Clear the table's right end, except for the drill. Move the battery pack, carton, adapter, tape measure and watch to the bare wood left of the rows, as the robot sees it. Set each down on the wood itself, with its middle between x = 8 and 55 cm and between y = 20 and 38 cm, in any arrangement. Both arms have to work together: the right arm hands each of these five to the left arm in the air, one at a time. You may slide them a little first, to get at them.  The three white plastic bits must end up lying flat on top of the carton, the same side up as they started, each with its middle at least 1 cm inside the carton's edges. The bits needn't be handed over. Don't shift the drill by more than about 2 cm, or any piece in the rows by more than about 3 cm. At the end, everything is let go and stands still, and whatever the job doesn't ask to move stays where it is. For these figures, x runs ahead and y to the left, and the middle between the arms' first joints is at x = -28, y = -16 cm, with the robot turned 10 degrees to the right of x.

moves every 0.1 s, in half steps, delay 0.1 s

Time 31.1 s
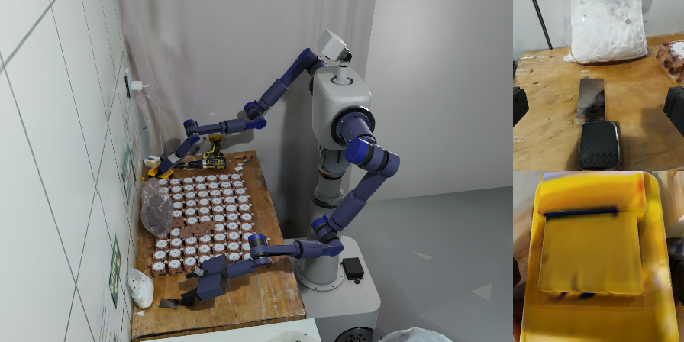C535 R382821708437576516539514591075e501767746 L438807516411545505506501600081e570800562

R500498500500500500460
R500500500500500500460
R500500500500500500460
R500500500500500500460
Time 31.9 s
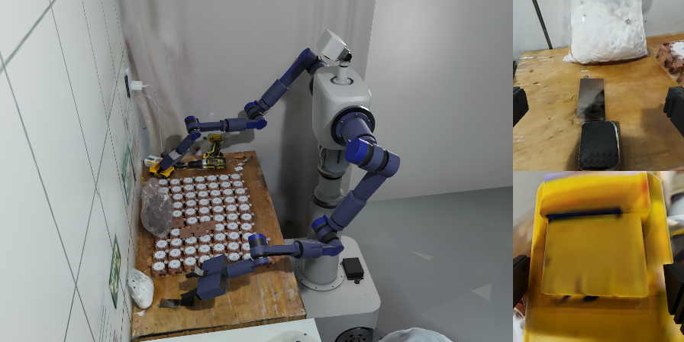C535 R385815707437576516539514591065e502768746 L438807516411545505506501600081e570800562

R512466497
R502494500
hold
hold
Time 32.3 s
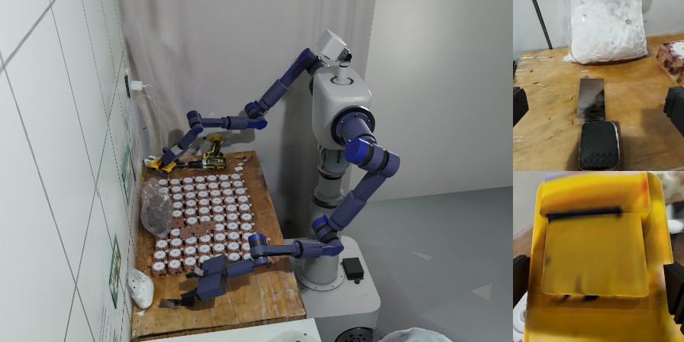C535 R388809707437576516539514591065e502768747 L438807516411545505506501600081e570800562

hold
R504492484500496500490e498498498
R516476443500482496490e495490493
R536454393503462492490e487480489
R561436348505446492490e484472484
R590424321507432491490e480464482
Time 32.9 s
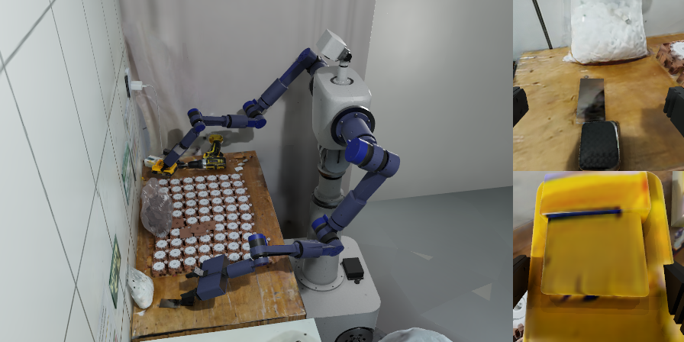C535 R393803691438579505520510597065e500766746 L438807516411545505506501600081e570800562

R621426314513420489490e478458479
R648424321517412492490e476454479
R670438346519410494490e478456481
R679454377523410494490e482458482
